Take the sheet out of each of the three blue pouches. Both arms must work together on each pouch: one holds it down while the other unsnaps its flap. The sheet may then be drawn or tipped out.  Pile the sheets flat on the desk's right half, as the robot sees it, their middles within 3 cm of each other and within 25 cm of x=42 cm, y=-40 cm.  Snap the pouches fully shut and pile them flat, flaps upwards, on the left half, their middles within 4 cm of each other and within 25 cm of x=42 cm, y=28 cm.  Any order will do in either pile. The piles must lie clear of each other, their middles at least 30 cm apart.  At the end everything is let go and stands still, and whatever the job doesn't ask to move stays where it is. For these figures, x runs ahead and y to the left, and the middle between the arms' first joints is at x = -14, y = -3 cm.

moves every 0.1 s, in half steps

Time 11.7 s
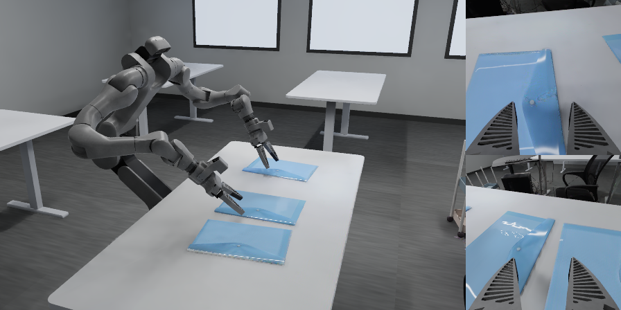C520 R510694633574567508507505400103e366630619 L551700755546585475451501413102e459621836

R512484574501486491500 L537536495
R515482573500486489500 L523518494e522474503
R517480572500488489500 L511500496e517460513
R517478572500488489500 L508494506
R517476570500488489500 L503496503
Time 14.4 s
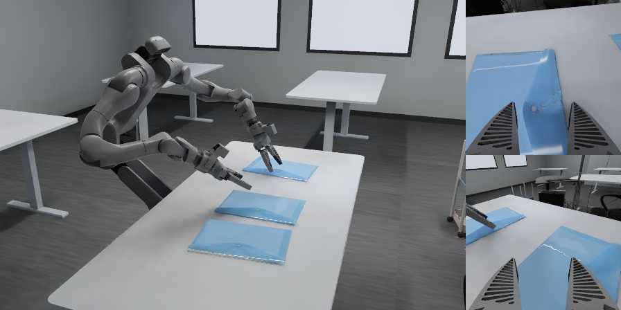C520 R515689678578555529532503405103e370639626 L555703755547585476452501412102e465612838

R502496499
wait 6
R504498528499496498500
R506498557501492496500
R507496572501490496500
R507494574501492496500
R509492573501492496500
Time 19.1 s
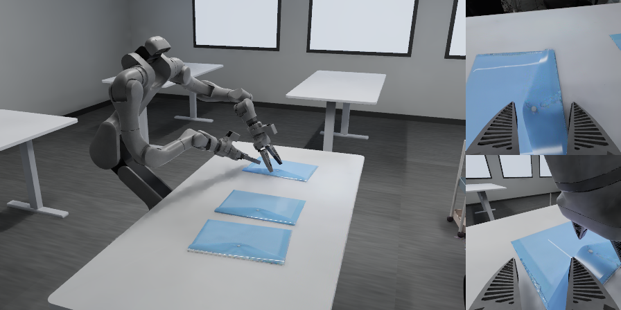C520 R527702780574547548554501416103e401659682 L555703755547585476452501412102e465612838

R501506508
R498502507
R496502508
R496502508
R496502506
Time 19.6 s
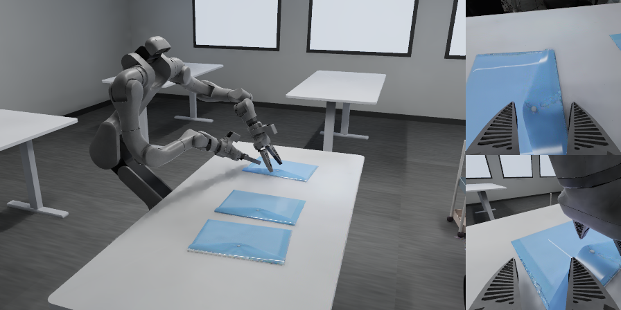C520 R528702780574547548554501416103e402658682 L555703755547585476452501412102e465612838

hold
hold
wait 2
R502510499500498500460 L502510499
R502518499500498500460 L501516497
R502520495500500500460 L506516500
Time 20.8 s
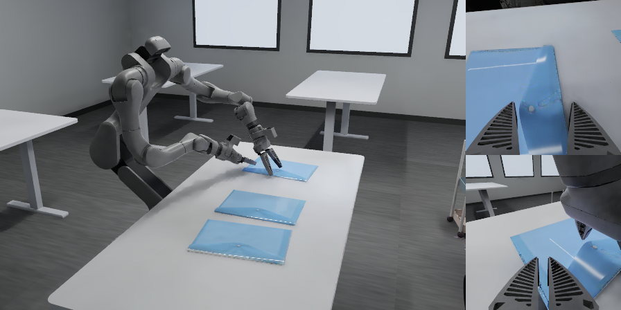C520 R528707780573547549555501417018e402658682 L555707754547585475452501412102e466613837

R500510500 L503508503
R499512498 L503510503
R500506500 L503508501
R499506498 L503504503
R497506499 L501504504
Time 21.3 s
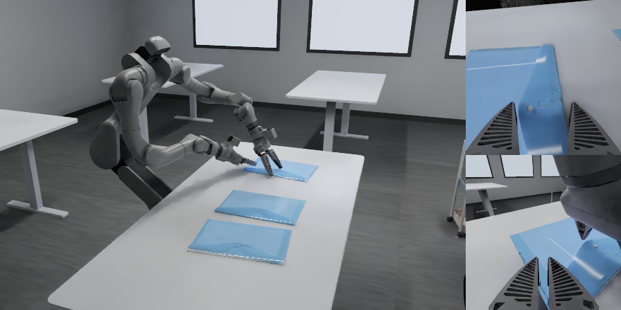C520 R528708780574547549555500417018e402658682 L555708754547585475452501412102e466614837

R497506499 L501504504
R497506499 L501504504
R497506499 L501504504
R497504499 L501502504
R497504499 L499502503
R497504499 L499502503
R497504499
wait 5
L501498504500500500492
L503496508500500500492
L499496504500500500484
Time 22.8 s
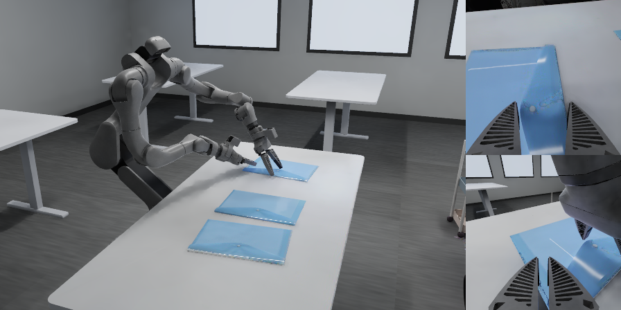C520 R528708780574547549555500417018e402658682 L556708755547585475452501412091e466613837

L499498503500500500484
L497500499500500500484
L497500499500502500485
L497500499500502500486
L497500499500500500492
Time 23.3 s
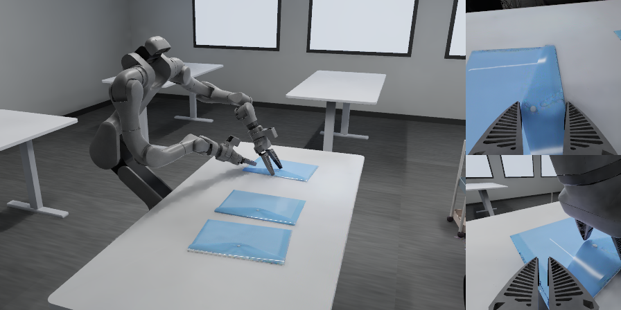C520 R528708780574547549555500417018e402658682 L556708755547585475452501412084e466613837

L497496499506500498492
L497494497511500496492
L496492495515502495490
L496492495515502495490
L496490495513502495490
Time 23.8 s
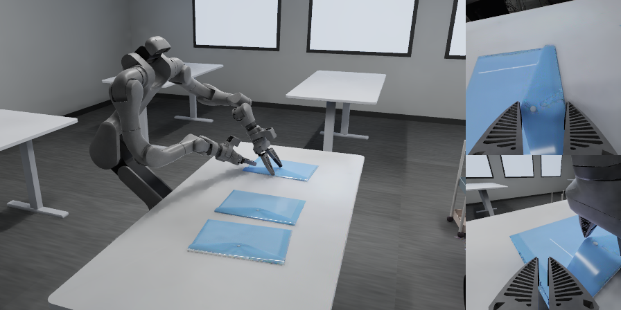C520 R528708780574547549555500417018e402658682 L556707755551584485453513413084e468616834

L496490495513502495490
L496494495508502497490
L496496495e508492499
L497498497e505490502
L497496497
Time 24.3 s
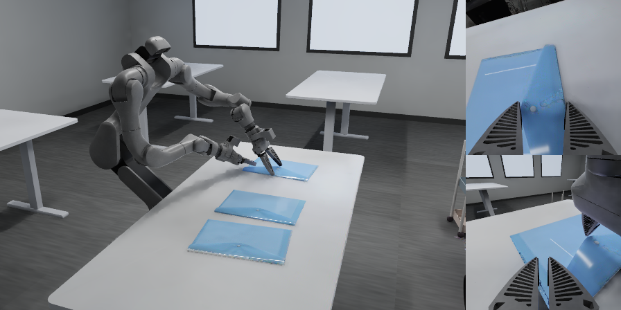C520 R528708780573547549556501417018e402658682 L556706755553584488453518414084e470617833

L497498497
L497498497
L499498496
L499498496
hold
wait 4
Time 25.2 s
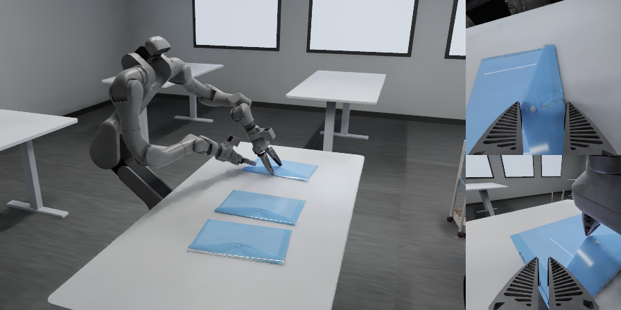C520 R528708780573547549556500417018e401659682 L556706755553584488453518414083e470616833

R478486497505504502500 L499496498500500500521
R456470497510506503500 L499492498498500501521
R451466505522512507500 L501486502492500513514
R454474508531516510500 L499484503484498527500e526446508
R454476514536518513500 L511478507482496528500e532436506
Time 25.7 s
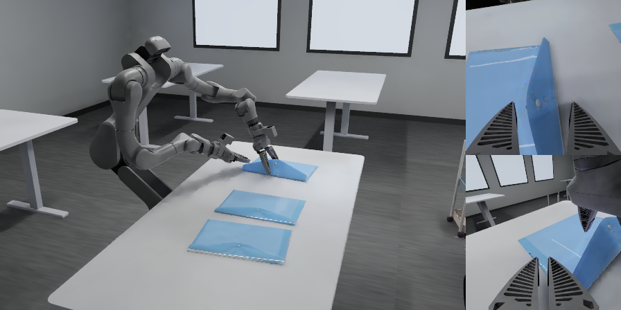C520 R519702780576543549548514414018e391659682 L553704752540589479451502413102e473611833

R455478512536518513500 L519474512482496526500
R457478511536518513500 L517476511480498528500
R463480509534518511500 L512480509482498528500
R474484505522512509500 L511484507489498517500e527464492
R480488503519510506500 L509486501492498513500e523462494
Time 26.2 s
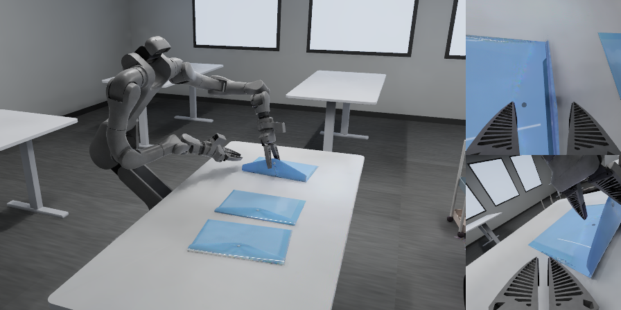C520 R510699783578538550536538415018e377657686 L552701751519592466453478415102e480603832

R485486501519510506500 L518482508491496512500
R484490502517510507500 L517482507491496510500
R487490500515508505500e472488516 L507494508493498511500
R490490501515508505500 L505498509497500510500e518476491
R496488501510506503500 L508498506e514468497
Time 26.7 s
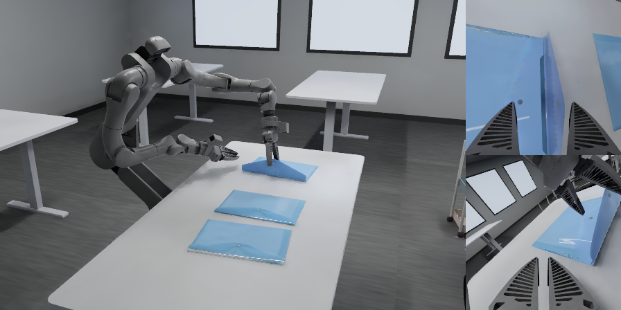C520 R506698784579536549530548417018e371655688 L552699751509591460456467416102e485599829

R502490499506504500500 L524482508495496504500
R505492496 L516482503488496513500
R505494496 L507490508489498517500
R505494496 L505492502492498513500e526480482
R505494496 L510494505e514482491
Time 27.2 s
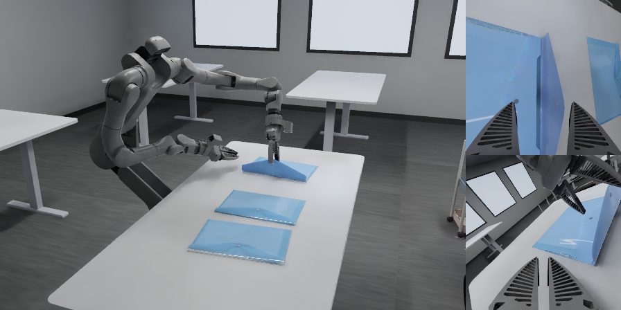C520 R506697784580535549529549418018e371655689 L552696750499588452462455419102e489595826

R504494499 L520490510
R502496499 L514500510
L510504509
L510504509
L506502506
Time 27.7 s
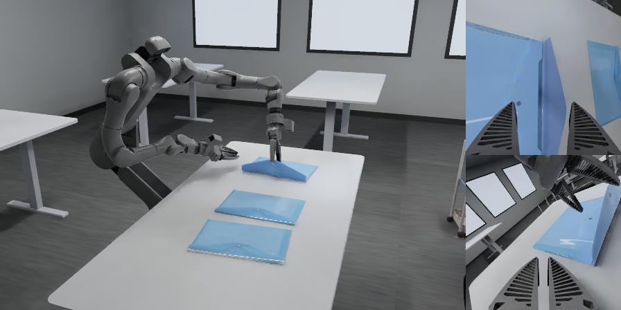C520 R506697783580534549529550418018e371654689 L553695751500588452462456419102e490594826

L503502503
hold
hold
hold
hold
R497494492505504502540 L500502500500500500460
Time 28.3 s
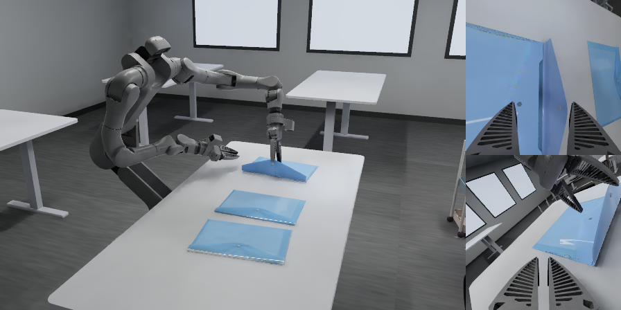C520 R506696783580534549528550418027e370654689 L554695751500588452462456419092e490594826

R495488487512508504540 L497500499500500500460
R492488484514510503525 L497500497500500500460
R490490483514510503507 L494498494498502501460e503478501
R488488483517510505500 L495498493498502501460e504474501
R488488485517510505500 L511482494499500496475
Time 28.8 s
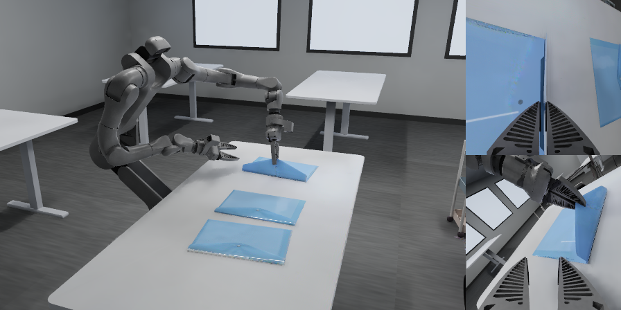C520 R505692779584531545518562424060e365652690 L553696751500588453462456419005e490591826

R488488485516510503500 L504488492499500498491
R490488483514510503500 L496498495
R491488463512508504500 L500476483492492503500
R492488443511506502500 L503454473486482507500e493474511
R494488436510506503500 L508448474486478507499e490472514
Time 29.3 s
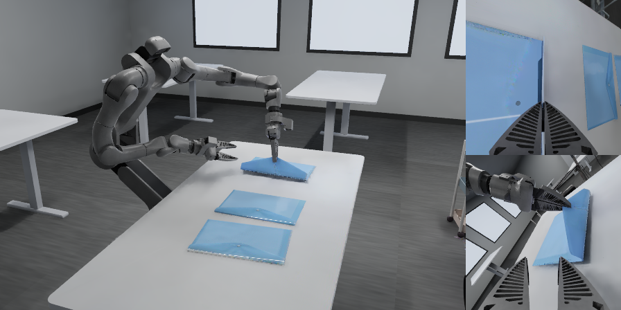C520 R504688768587528541510572431060e358650688 L553691747501585448470450419001e489589827

R492490437510506503500 L520438474484476504499
R493490439509504501500 L513450470483476506499
R492490437509504501500e470486481 L507466472484476508499
R492488437510506503500e469484484 L504474469484474510499
R487490445510506505500 L501478468484474510499
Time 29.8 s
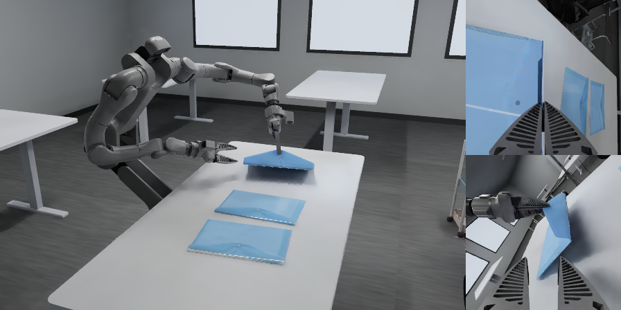C520 R504684751589526538504578437060e352648681 L556679739510576436492437423001e485585831

R490490442510504503500 L501480468484476508499
R493490439510504503500 L499484468483476510499
R493490439510506503500 L499486467483474510500
R492488441509506501500 L499486467483474510499
R491488439509504501500 L499486467483474510500e477498513
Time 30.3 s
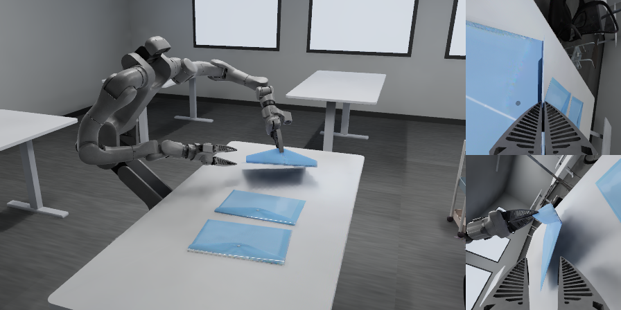C520 R504681734591524535499584445060e347645675 L559672729520566428513425435001e480583835

R493488439510504503500 L499488467484474510500e478502510
R494488441508506504500e478484487 L487504469483476512500
R492488443508506504500e478484491 L489502468483476512500
R489490446510504503500 L485512469484476514500
R491490446510504503500 L482512468484476514500
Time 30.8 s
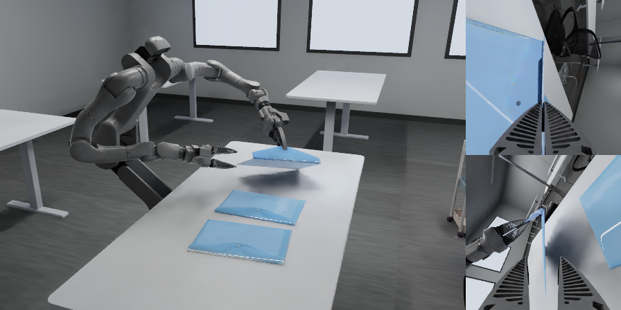C520 R504677716592523531494588453060e343642670 L561667720534556424531417453001e475584837

R494496470 L485510482491486510500
R510502503 L483518495498496507500
R527508516 L492504496
R536510517 L496500495e489528506
R534508513 L497500497e487536507
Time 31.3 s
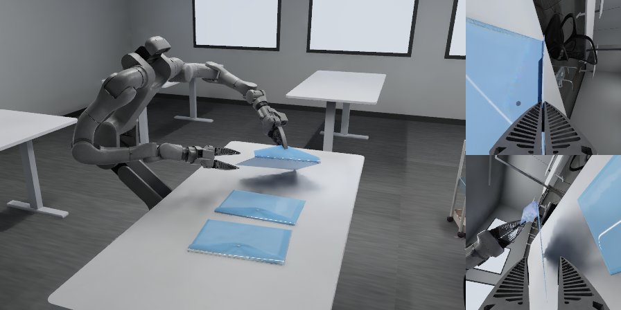C520 R508678715592524531492589454060e346644670 L560667719536555424535417456001e473587838

R527506511 L484522502498500507500
R515502507 L494506500
R512504509 L502494499
R512506510 L502494499e483544506
R513506508 Le479554507
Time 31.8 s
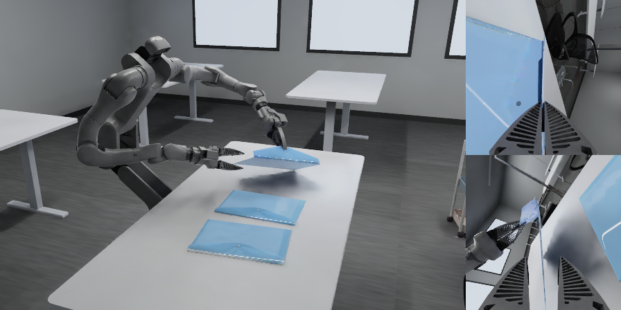C520 R512679717592523531492589455060e350647672 L559667718535555424536417457001e471592839

R513504508 L491516503
R512504509 L501500504
R510504509 L506496504e482546504
R509504507 L506494504e480558503
R506504506 L496506501
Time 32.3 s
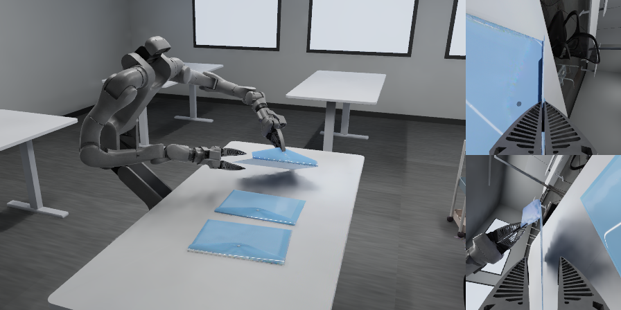C520 R515680717592523531492589455060e352649673 L558669718534555424536417457001e469599839

R502502506 L501502504
R500502506 L506498504
R500502506 L506498504
R500502506
R499502504
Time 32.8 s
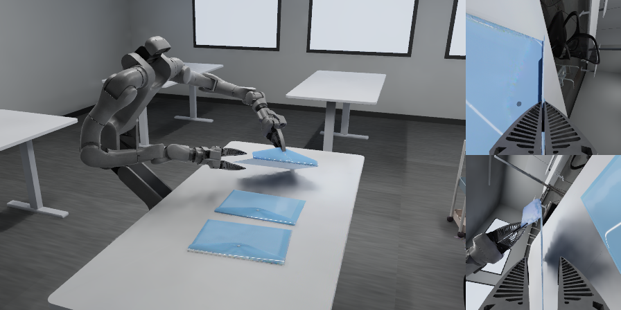C520 R515680718592523531493589455060e352649673 L559668719534555424536417457001e468601839

hold
hold
hold
hold
R503500501499500498495
R503502503500498500495
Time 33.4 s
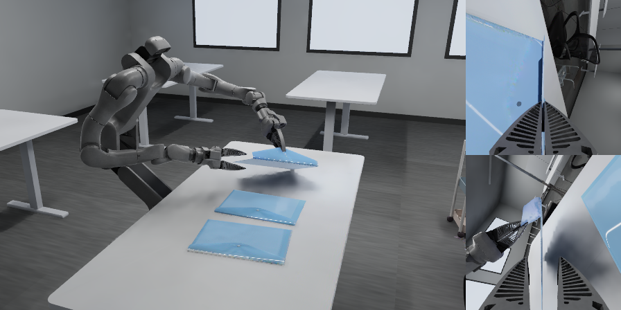C520 R515680719592523531493589454056e353649673 L559669719534555424536417457001e468601839

R504500501502500499490
R504498501502500499490
R506500500502500499490
R507498502503500501490
R503498501503500501490
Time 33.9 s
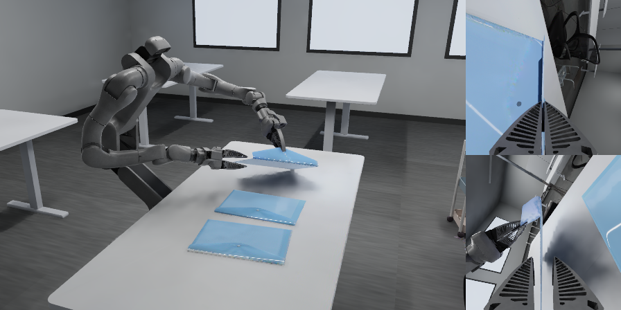C520 R516681719592524532493588454035e354650673 L559669719534555424536417457001e468601839

R501496502503500501490
R501496502504500499490
R501496502504500499490
R502500499503502501490
R500498500503502501491
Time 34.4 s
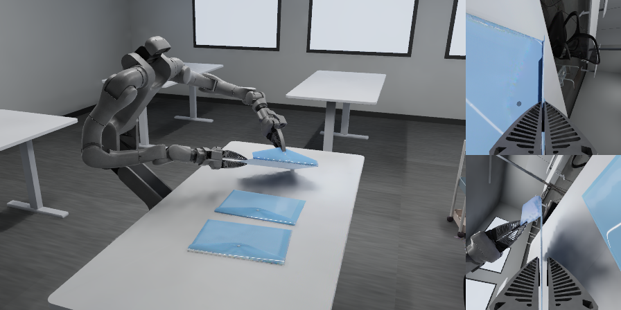C520 R516681719592523532493589454013e354650673 L559669719534555424536417457001e468601839

R500496500502500499493
R500498500502500499495
R500502500500500500495
R499502498500500500495
hold
R501500497503500501500 L500496500500500500540
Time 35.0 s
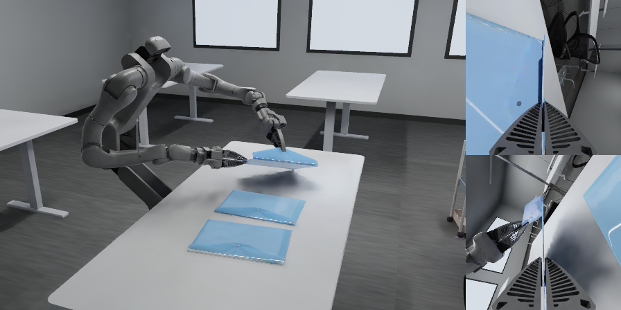C520 R516680719592523532493589455005e354650673 L559668719534555424536417457007e468602839

R501498496505502502505 L500494500500500500540
R501498497505502502500 L497494499500500500540e487534498
R501494497507502502500 L497494499500500500540e484548497
R502490495515504505500 L499490473498500501540
R502488493520504508500 L507480455500498500540
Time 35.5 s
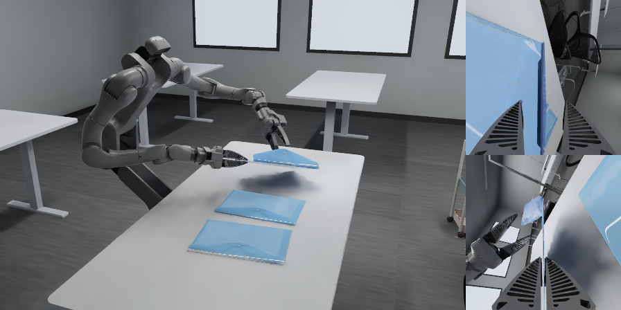C520 R517679717592523531489592464005e354650674 L559668717534556425537418456085e467608838

R502486493522504507500 L520466448499496498540e523538475
R502486495522506509500 L524462449499496496527e523540470
R502486495522506509500 L521462446497498499511
R502484495524504506500 L522462448
R502486493524504506500 L524460449499496496500
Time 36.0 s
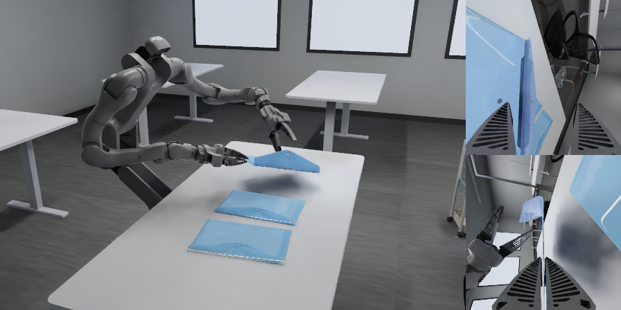C520 R518676715592524532481597484005e354650677 L563662705536557426537418456118e474615831

R502488493522506509500 L522460450499496496500
R501490497513504506500 L523474441
R501492502 L527486433
R499496503 L530490430
L530490430e548502451
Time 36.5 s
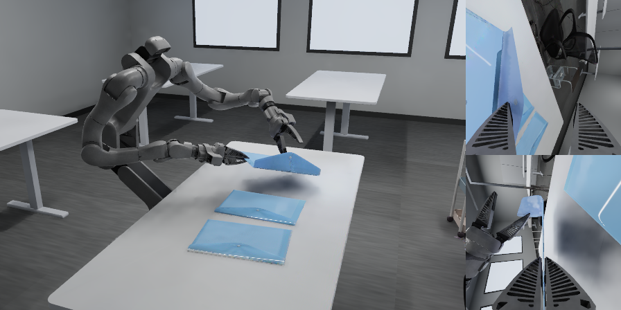C520 R518675714592525531477597492005e354649679 L567661689536557426537418456118e483620820

L527502433e543498455
L530508441
L517526445
L508540450
L504524475
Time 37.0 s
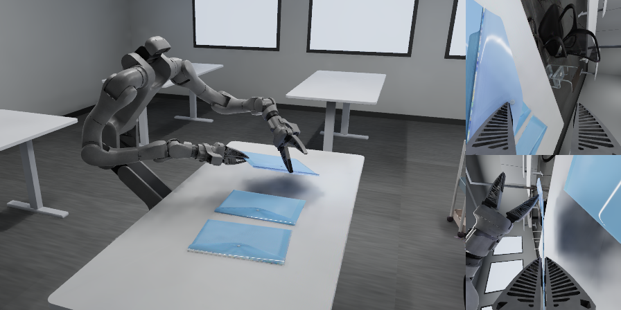C520 R518675714592524531477597492005e354649679 L570668676537556426537418456118e490622811

L504502494
L507466514e508474516
L509440526e509460526
L511444526
R488504472499504498500 L499452532
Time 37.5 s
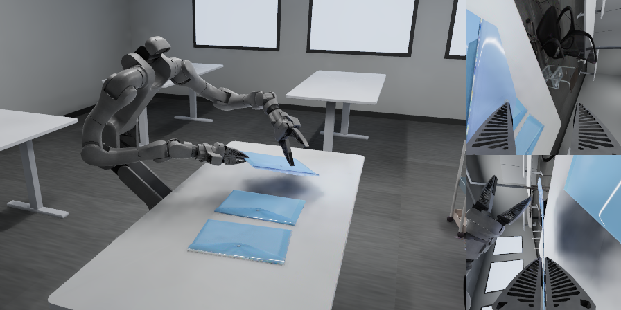C520 R518675713592524531477597492005e353649678 L572659680538555426536417457118e490617814

R476510445501510496500 L485452541
R466516436501512496500 L480460550
R464520436501512497500 L479468554
R464520436499512498500 L484484561
R464520436499512498500e466474506 L486498567503498501500
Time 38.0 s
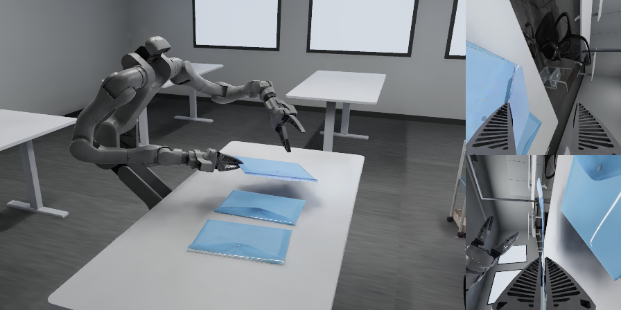C520 R511676697596519521482598494005e344643677 L569649694539555426536417458118e484610825

R464522436501512497500e469474509 L486514569504498501500
R466522440501510497500 L488524568
R465522438501512497500 L491532565504500501500
R466522436501512497500 L494538566
R466522434501512497500 L494538566504500501500e458504526
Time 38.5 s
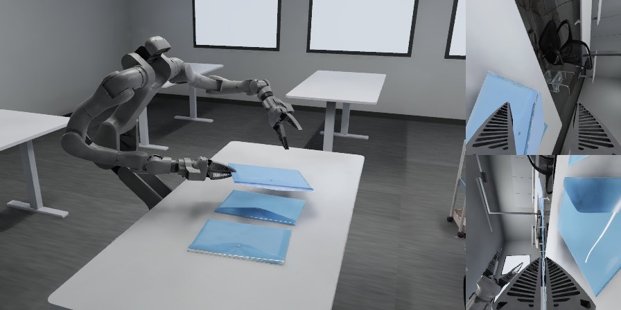C520 R503679680598514512486599497005e338638677 L569652710541556428535417456118e475604835

R466520434499512498500 L495540568e457518522
R464520434499512498500 L490548561503498501500
R466520434501512496500 L492546562
R466522434501512496500e491490512 L491544565504500501500e463516515
R466522434499512498500e492492513 L495542568e464524511
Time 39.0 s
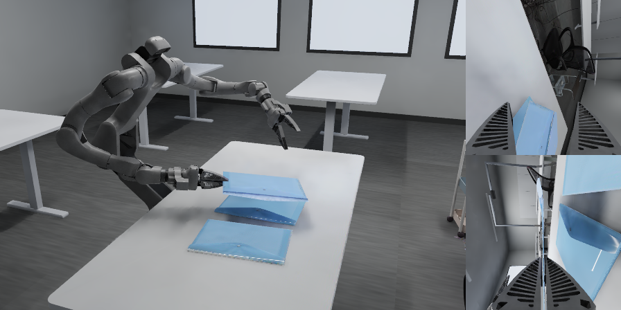C520 R495682663599510501490599497005e335635678 L570659727543557430534418454118e466606839

R467518437501512497500 L492542562503498501500
R467518437501512497500 L495538563
R466518436501512497500 L494538561
R468518433501514496500 L497538563503500501500
R468518433501514496500 L497534563504498499500e472520506
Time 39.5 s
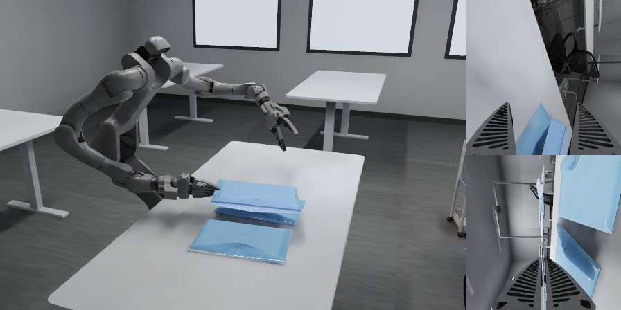C520 R487685647599506491494600499005e334633679 L570666744545558432533418453118e459607842

R467518431501512497500 L497534563e472522506
R467516431501512497500 L496534561503498501500
R468518435501512496500 L499530562
R480514462499508498500 L498520535
R485510465499506498500 L498510511
